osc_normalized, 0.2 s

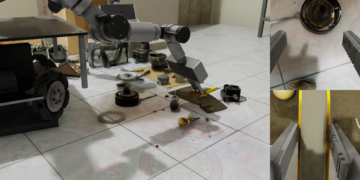R 613 -242 69, 57 6 -82, 11 -99 0, 26. L 394 21 228, -5 -49 -87, -100 9 0, 49. Camera -79 -1089 484, 40 84 -36, 90 -43 0

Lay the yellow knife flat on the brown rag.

[0.008, 0.008, -0.016, 0.000, 0.000, 0.000, 1.00, 0.000, 0.000, 0.000, 0.000, 0.000, 0.000, -0.08]
